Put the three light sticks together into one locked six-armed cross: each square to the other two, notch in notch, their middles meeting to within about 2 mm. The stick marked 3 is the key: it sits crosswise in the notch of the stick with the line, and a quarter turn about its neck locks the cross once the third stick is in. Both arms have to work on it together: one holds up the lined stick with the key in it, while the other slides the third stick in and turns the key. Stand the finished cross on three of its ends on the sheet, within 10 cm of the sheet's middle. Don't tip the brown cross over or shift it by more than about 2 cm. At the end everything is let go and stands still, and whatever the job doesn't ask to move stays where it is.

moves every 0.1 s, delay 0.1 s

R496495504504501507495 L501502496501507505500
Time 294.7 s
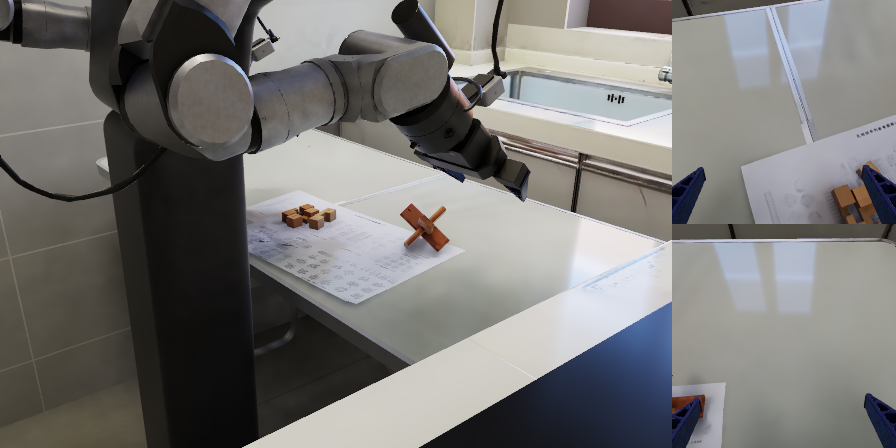C522 R558575470558561553566502425104e467529393 L478573550573558536544499410104e373511496

R491491508508502515495 L501505493502514509500
R493487509509503516492e529501487 L503503493502516510494
R494488508508503516495e531500485 L502504493502516511494
R493490508508501516492 L504503493503516510493
R493490507509502516495 L504504493503516510500
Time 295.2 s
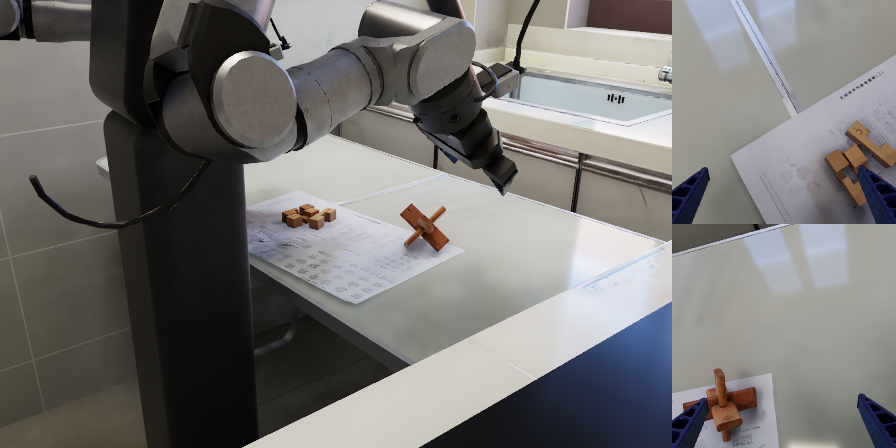C522 R553571474543567560559530425094e476529390 L478577546569570520521507402098e371512512

R494492505509503516492 L504506492502517510495
R494493506508503517494 L504506492502517510500
R495494505508503517492e518499497 L503507493503516510495
R495494506509503516495e515499496 L503508492503516511500
R494496505508503516492 L503510492502517511495
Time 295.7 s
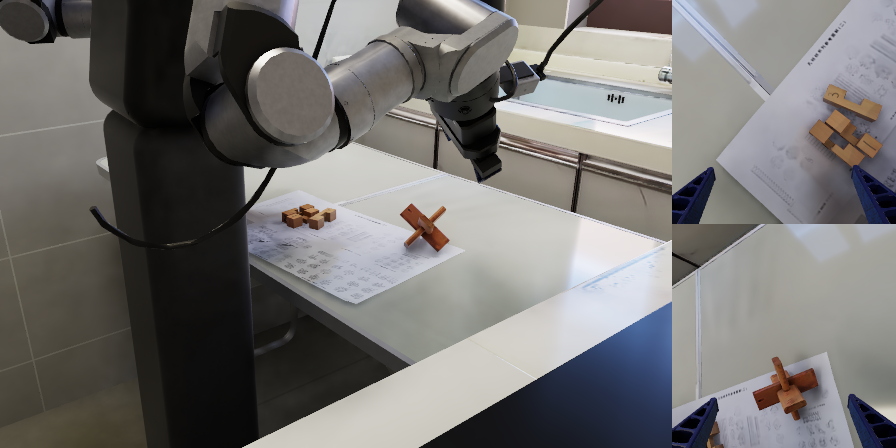C522 R549567478525567570542558430082e485530389 L479580542557582504490512401090e376515532

R494495505508503517494 L504510492502517510500
R494495505509503517492 L502511493502516511500
R494496505509503517495 L502512492502516511500
R494497505508503518492 L503514493503516511500
R494496506509503518494 L503515492502516511500
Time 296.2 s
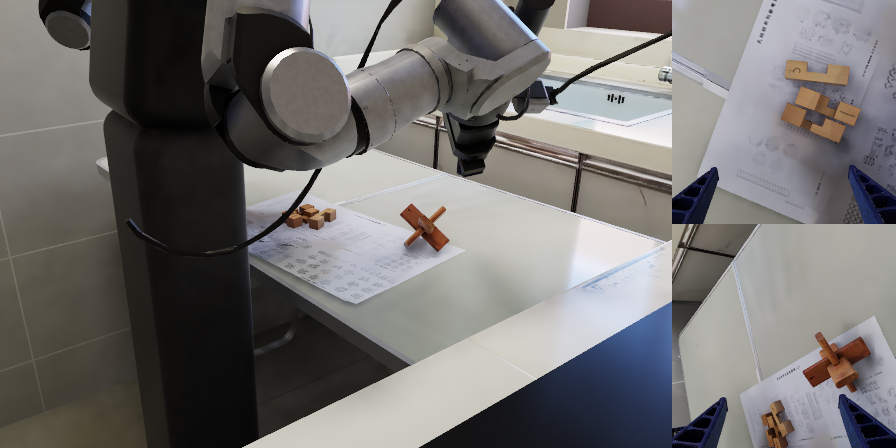C522 R545564482509560580517578440070e488530390 L480586537539592492459510410086e390519547

R494496506509503517492 L504517491502516510500
R494498505508503516495 L504518492502515510500
R497499503505502510500 L502513494501509507500
R498500502503501507494 L503510497501506504500
R498498503503501506495 L501511497501506504500
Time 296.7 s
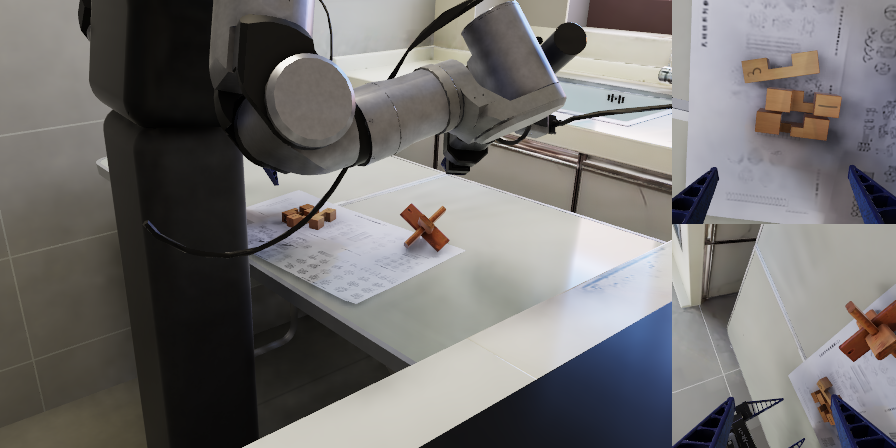C522 R542563484498549587494587451061e490532392 L481594533522597488438504422086e405523553

R498499502503501505500 L502510498501505503500
R498499501503500504500e503498496 L501508498501504503500
R498499501502500504500e504497495 L501507498500503503500
R498501501501501503500 L501506499500503502500
R498500502501501503500 L500505499501503502500
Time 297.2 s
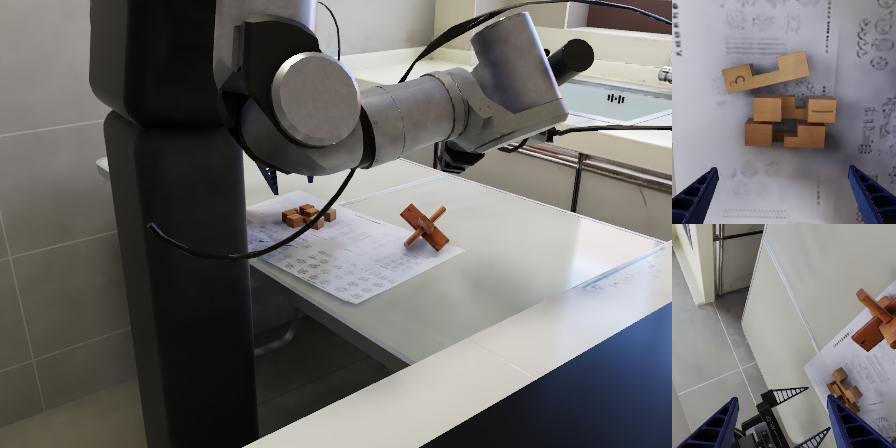C522 R541562485496545589486588455057e491531392 L481598532515598487432501427086e410525553

R498500501502500504500 L501505498501502502500
R498499501502500504500 L502505499500502502500
L501504500
hold
hold
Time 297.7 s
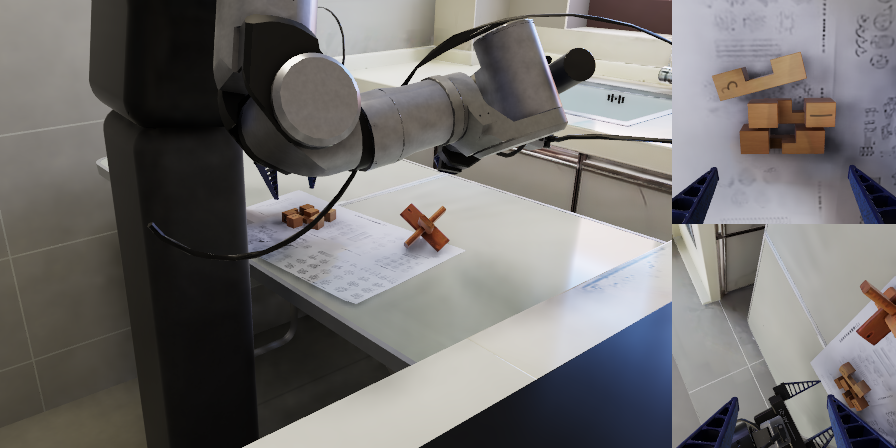C522 R540562486494543590482588456057e491531393 L482600531512598487429500429086e412526553

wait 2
L501509500
L501516499
L500517499501501500500
L499510500
L499508499
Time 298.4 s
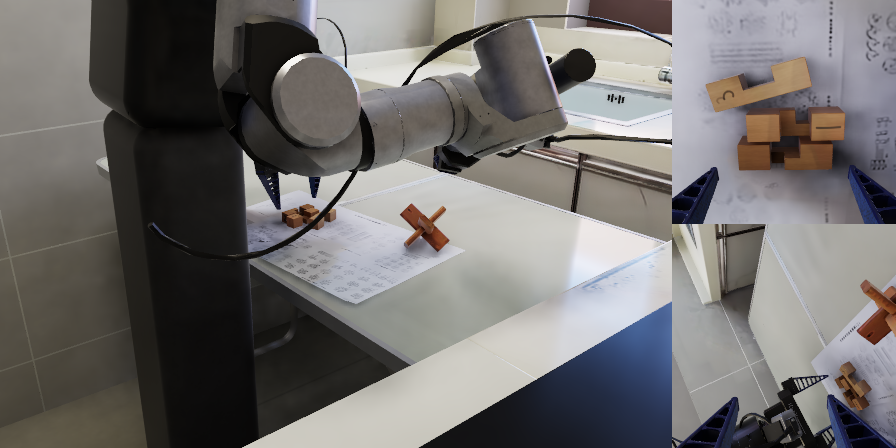C522 R540562486494543590482588457057e491532393 L482605531513598488428501430086e413527551

L500508499
L500509499
L500507500
L500506500
L500506499
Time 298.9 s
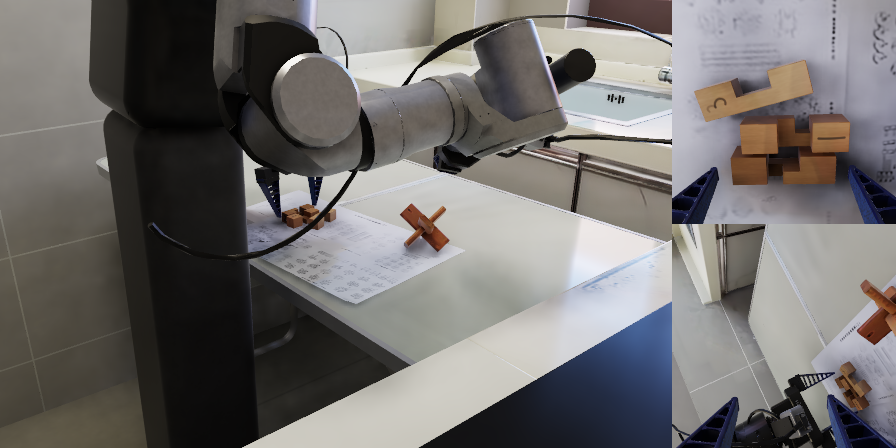C522 R540562486494543590482588457057e491532393 L483609531512598488428500430086e414528550

L500506499
L500506500
L500504500500500500460
L500502500500500500460
L500500500500500500460
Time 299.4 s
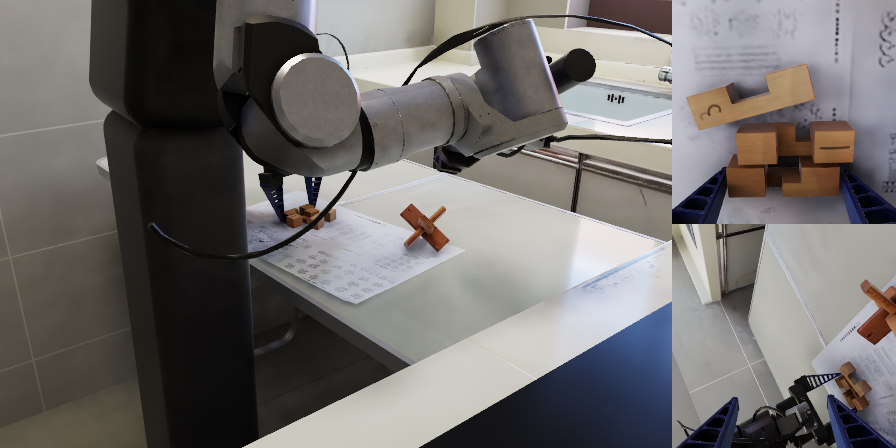C522 R540562486494543590482588457057e491532393 L483611530512598488428500430069e414528550

L499500501500500500460
L500500501500500500460
L500500500500500500460
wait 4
L498485502
L497470503
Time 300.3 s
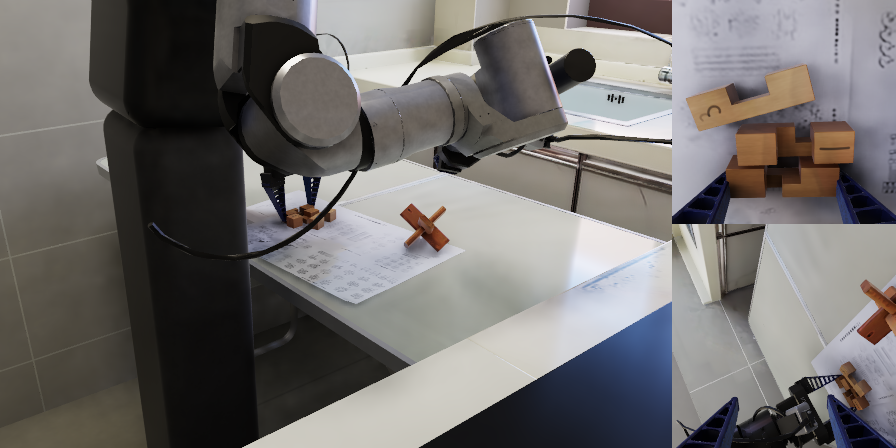C522 R540562486494543590482588457057e491532393 L483610531512598488428500430065e414528550

L500478502
R498499502503501505494 L507479498496498499490
R495498505505502510494 L511471496492495500490
R495499505505502511500 L516467499492495499490
R494498506507502513495 L519470498490494499490
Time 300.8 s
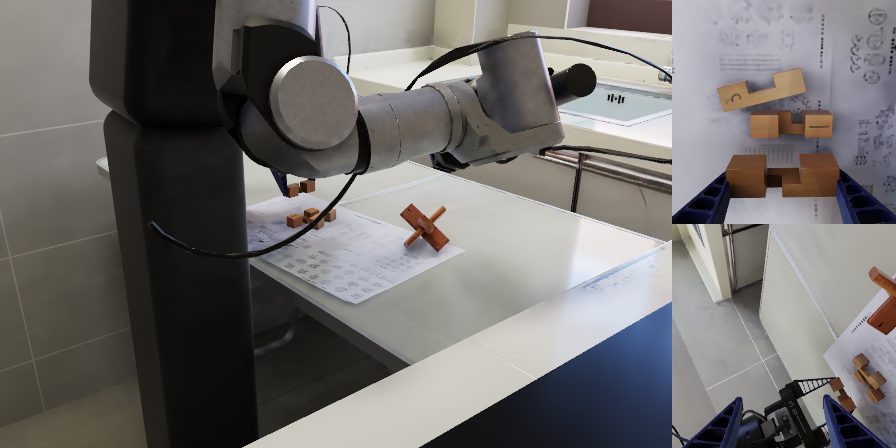C522 R539561487492538592473588461052e490532394 L484597530512597481432494427065e415526553

R493498506508502515495e501501502 L522471497487492499490
R495500504505502510500e502499497 L517481500491494499490
R495501505505502511500 L517482499491494500490e511494510
R492498507508502515500 L521478495486492500490e515493511
R490499509509502518500 L527475499485491499490
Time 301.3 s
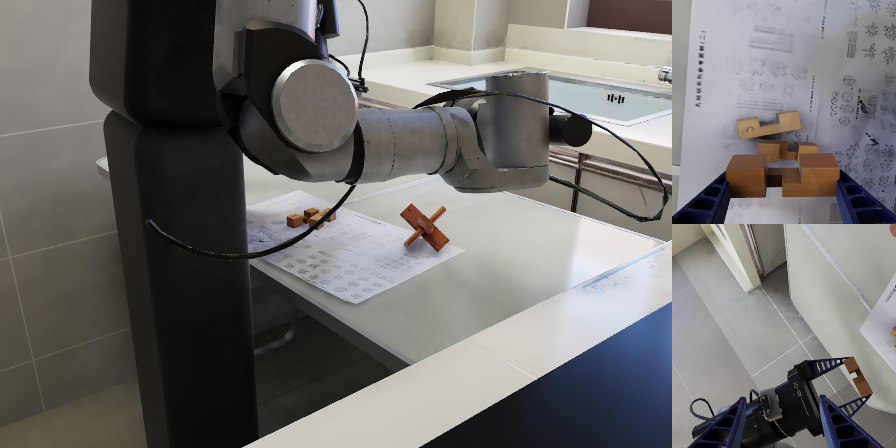C522 R536559490488523597452584474047e490533395 L493585527516591462440478423065e420525556

R490499509509502518500 L526477498484490500490
R489499510508502517500e497502504 L526477496484490500490
R489499510508502517500e497501502 L525478496484490500490
R488501511508502518500 L525478496484490500490e513496504
R487501513509503518500 L525479496484490500490e513496504
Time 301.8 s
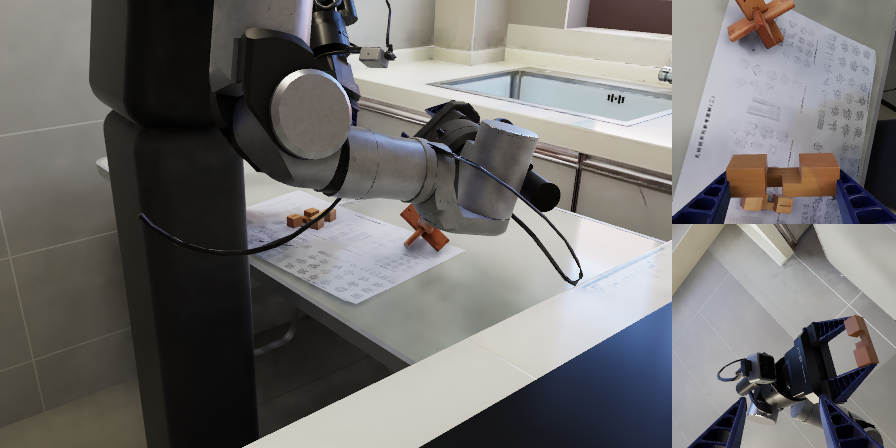C522 R531558495488503599427567489047e488535400 L506572525525576440453455424065e428524557

R485499515509503518500 L525480497485491500490
R485500515508502516500e494501505 L523481496486492500490
R489501510505501510500e501499497 L516488498491494500490
R489504510502500506500 L511492499494496500490
R489501511502500505500 L509493498494497500490
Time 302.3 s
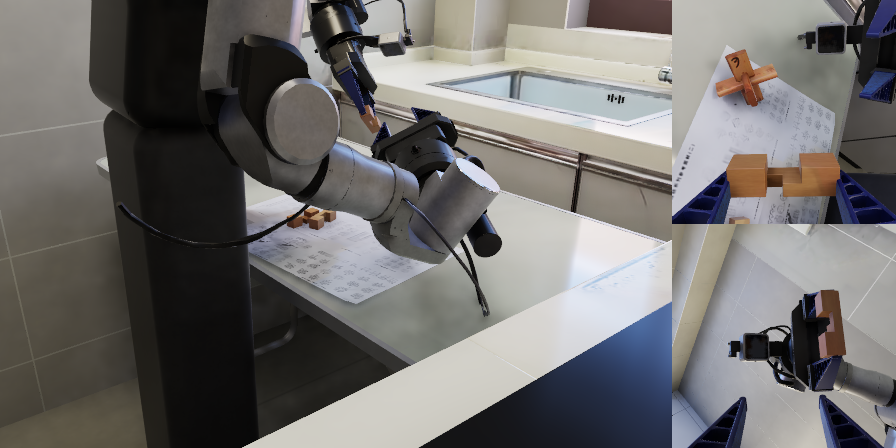C522 R525557502494487599412547500047e485536404 L516564523533562429463439430065e433524557

R490501512502501504500 L509493499495497500490
R492501509501501503500e502499496 L507495499496497500490
R493501507501500503500e505498492 L506495499496498500490
R492503505 L504496499497499500490
R495501506500500502500 L504497499498499500490
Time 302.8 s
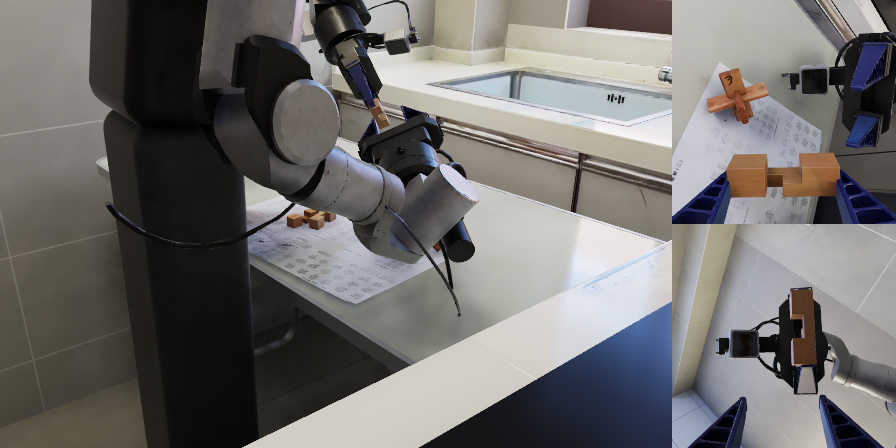C522 R521557506495484599409542503047e484536404 L519561522536556426467433433065e435524557

R496501505 L504497499498499500490
R495501505501500502500e505499496 L504496499498499500490
R495501505e507499494 L504496499498498500490
R495503504 L503497499
R497501502
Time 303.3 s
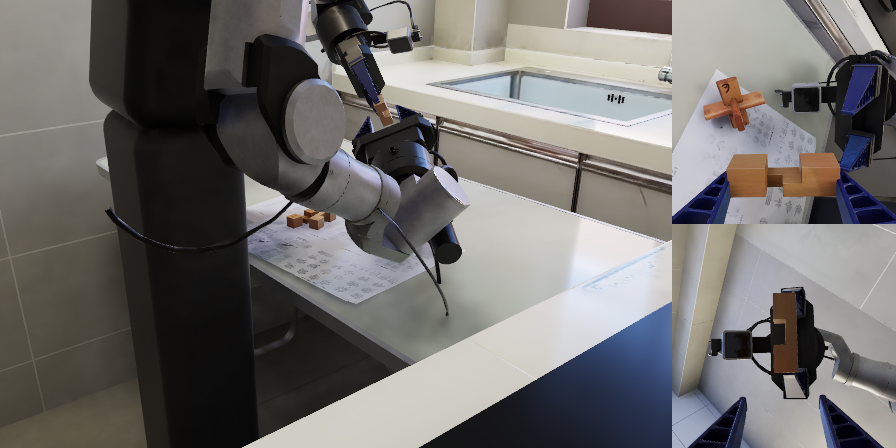C522 R520557509496482598408539503047e485536404 L521560522538554425468431435065e436524556

hold
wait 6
R500498509501500501500
R500495517
R499494519
R499497511e510500500
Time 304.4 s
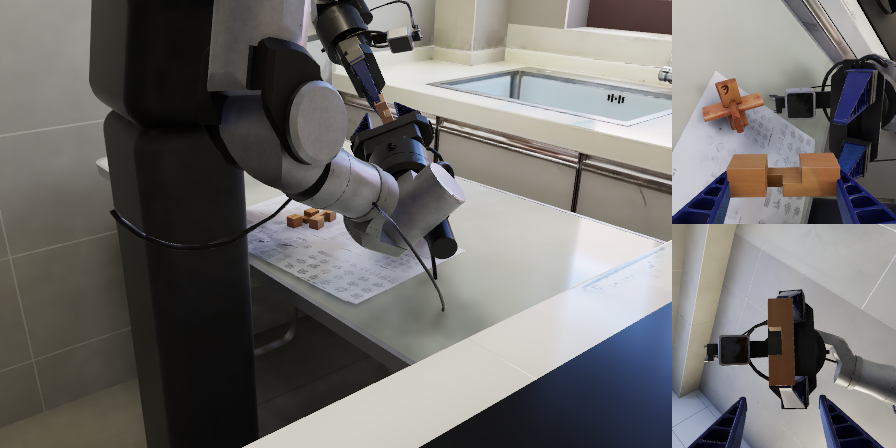C522 R519556513496482598408538504047e486536406 L521560522538554425468431435065e436524556

R499497509e512500499
R498499510
R499497510
R500497508
R500499507
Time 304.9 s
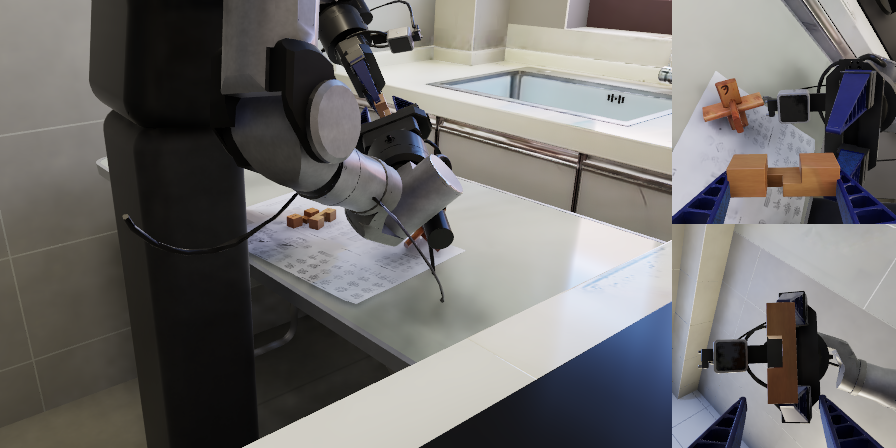C522 R519555518496482598408538504047e489536406 L521560522538554425468431435065e436524556

R499499507e510500501
R499499507e511499500
R498500506
R499499504
R500499502500499500460
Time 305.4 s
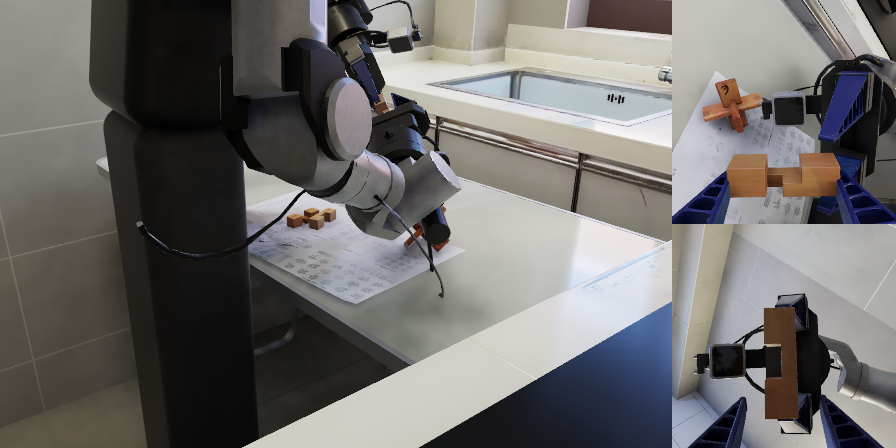C522 R519554521496482598408538503047e491536407 L521560522538554425468431435065e436524556

R500499501501499500460
R500500501501500500467
R500501500500500500482
R500500500500500500482
R500500500500500500482
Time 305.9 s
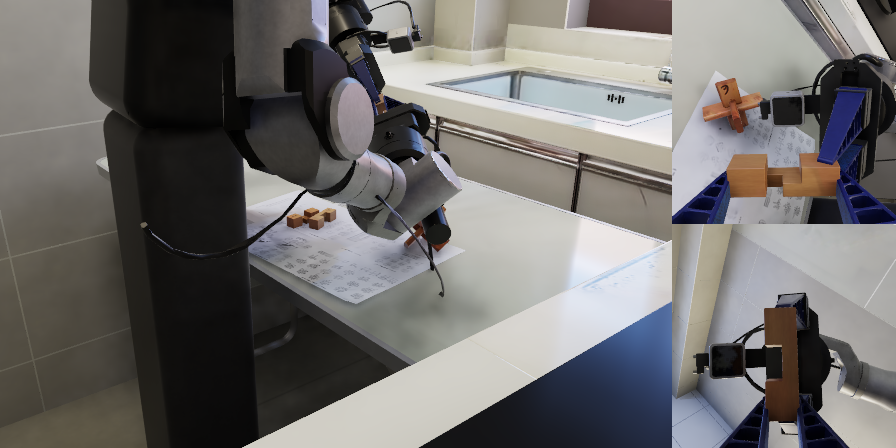C522 R519554521495481598408538503019e492537407 L521560522538554425469431435065e436524556

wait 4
L500500500499500500520
L500500500499500500520
L500500500500500500517
hold
hold
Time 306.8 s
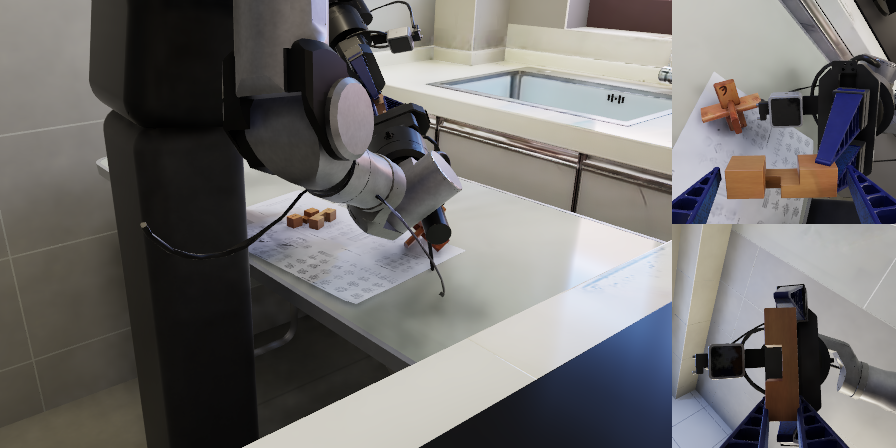C522 R519554521495481598408539503019e492537407 L521560522538553424468431435083e435524556

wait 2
L495494510
L490487519
L485494519507503501500
L481504513514505503500
R503501496493497502490e514494481 L481511505517507504500
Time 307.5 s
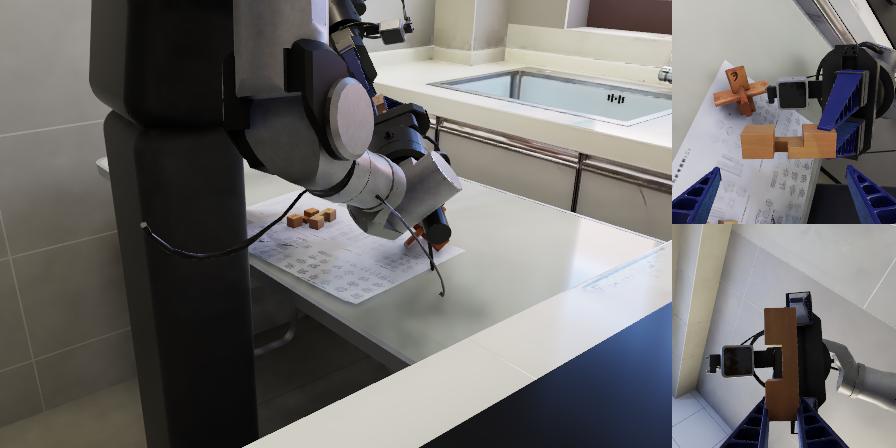C522 R519554521495481598408539503019e493536406 L516558528536559427468435431083e433522560

R505502493485495504490e525487467 L483515500517507504500e495489512
R504500491483493504490 L484519497517507505500e497489511
R501498492485492504490 L484520497518508505500
R503500492484493504490 L485520495517508504500
R502500493483493504490 L485521495517507504500
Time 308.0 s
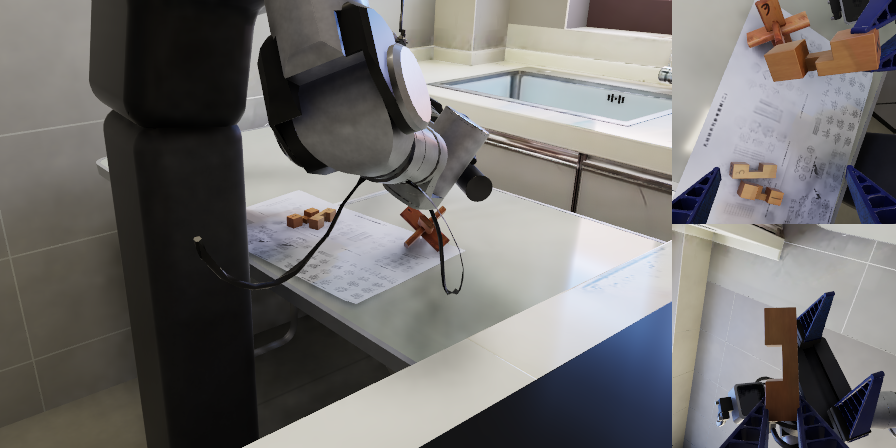C522 R522556517487506599405528486019e506528393 L508567529522582447464456418083e432517564

R502500492484492504490 L485523495517507505500
R503500492484492504490 L485523494517508505500e510495503
R504502491483493504490 L486525493517508505500e512496502
R503501491484492503490 L486527495517508505500
R503502491484492503490 L486529493516507505500
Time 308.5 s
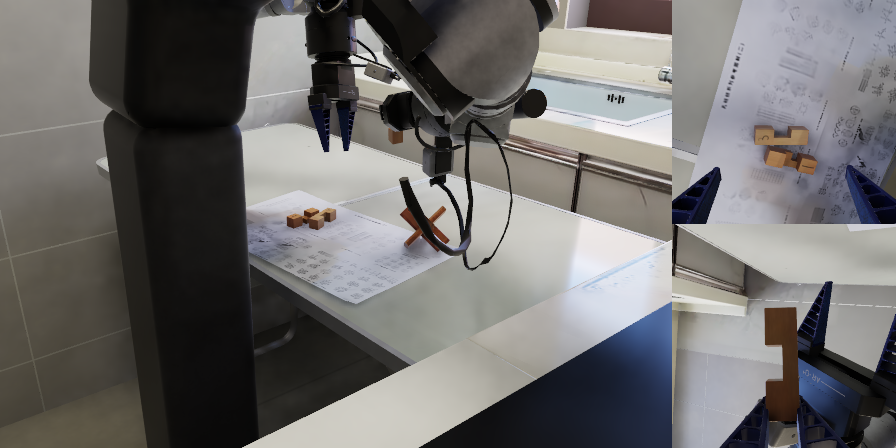C522 R525557512473534590406511468018e529511388 L500580528509596474457480412083e436517564

R504502491484493504490 L486531493516507504500
R502501494490495502490 L490520494510505503500e512500497
R502501496493496501490 L493519495506503502500e510498499
R502503495492497502490 L497522500506503501500
R504502495492497501490 L494524497505503502500
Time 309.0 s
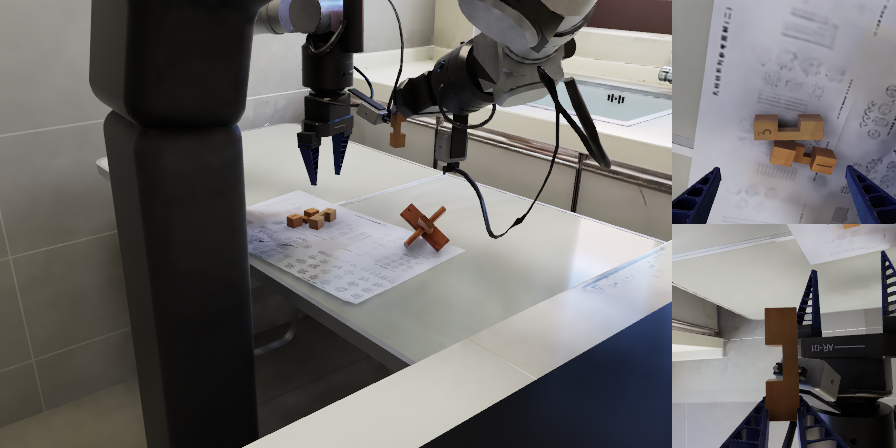C522 R526557509463549579409497459018e542498392 L496593525503600494451496413083e441519561

R502502495494497501490 L496519498504502502500
R502502496495498501490 L496515499504501502500
R502502497496499500490 L497510500
R503502495493497501490 L498505499e504496503
R504502493489496503490e508491512 Le504494505
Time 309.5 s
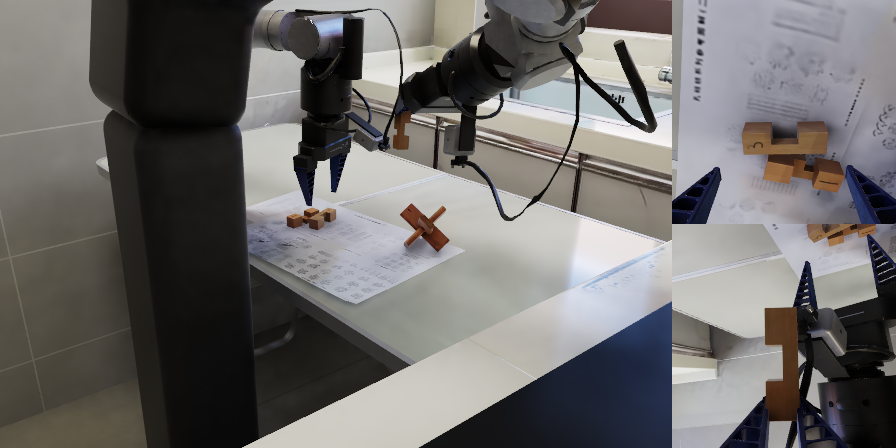C522 R527557507458556572411490456018e546493396 L494600524500600500449500414083e443521558

R507502494489496502490
R504500497495497501490
R503501497495498501490
R502502495492497502490
R504501495491496502490
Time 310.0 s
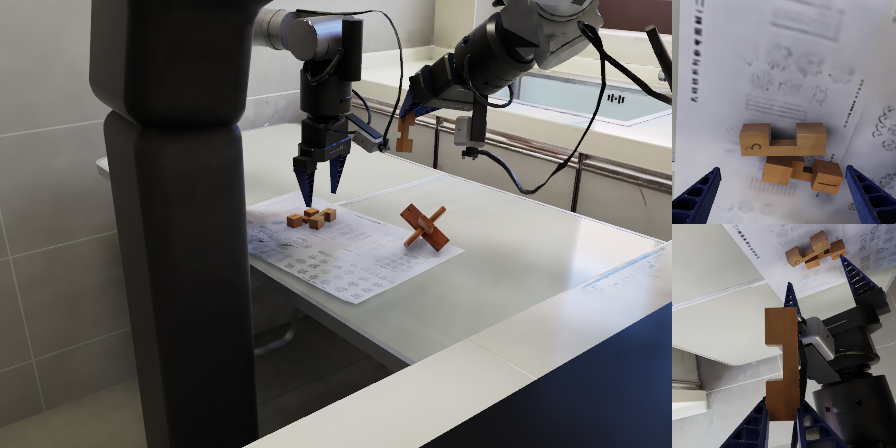C522 R528558505452564560414479453019e549489401 L494601524500600500448500414083e444520559

R504502495492497502490
R503501497495499501490
R501501499 Le503496503
Le503496503
R500502499
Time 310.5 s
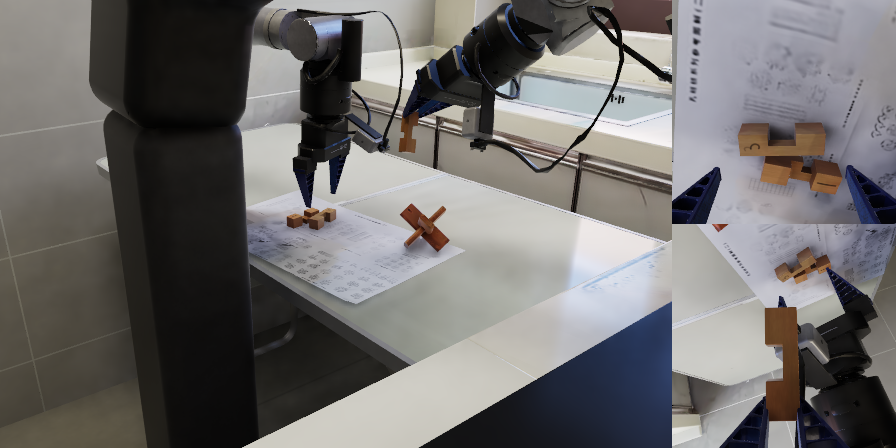C522 R529558503448567553416473453019e551487405 L494601524500600500449500414083e445519559

hold
hold
hold
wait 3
L500508500
L500514500
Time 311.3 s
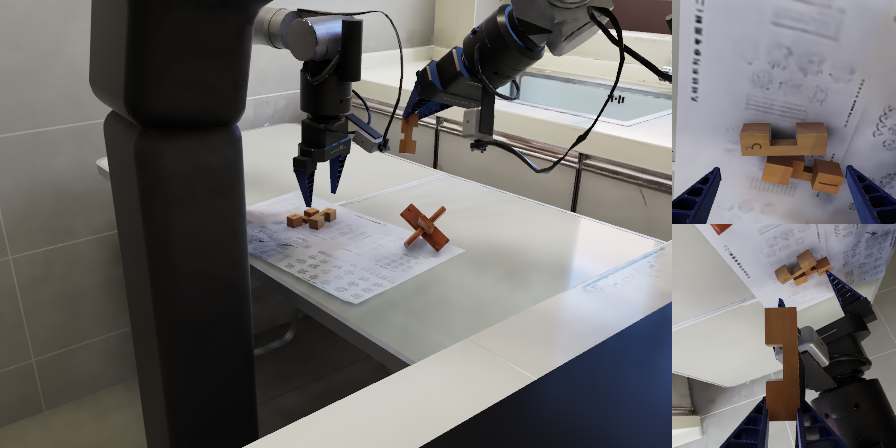C522 R529558503449568553416473453019e551487405 L494601525500600500449500414083e445519559

L498516500
L498510500
L498508499
L500508499
L499508499
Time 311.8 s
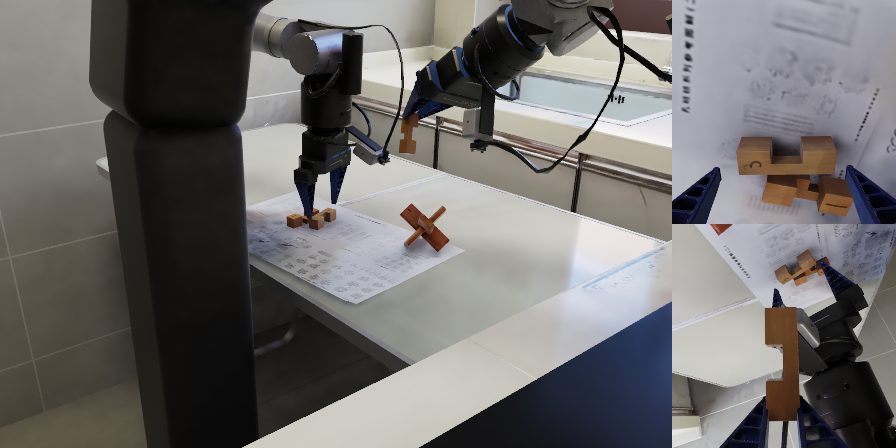C522 R529558503449568553416473453019e551487405 L494607525501600500449500414083e445520558

L499507500
L499507499
L499507499
L499506499
L498505499
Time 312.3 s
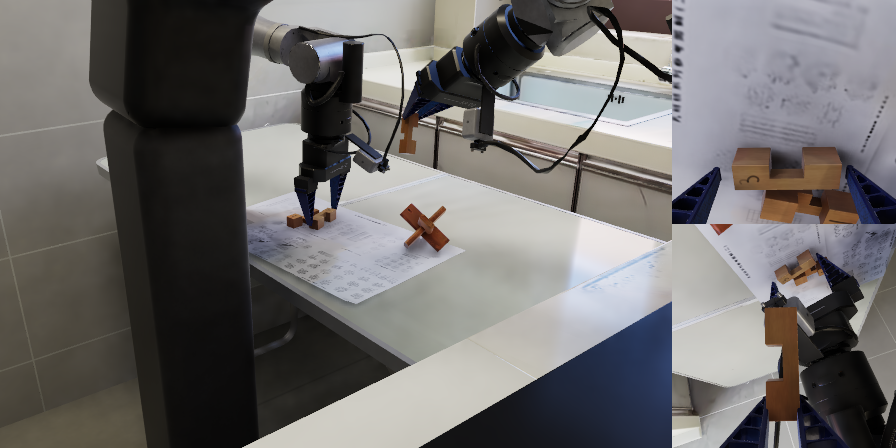C522 R529558503449568553416473453019e551487405 L494610525500600500449500414083e445521557

L499503499500500500460
L499502499500500500460
L499501499500500500460
L499501499500500500460
L499501499500500500460
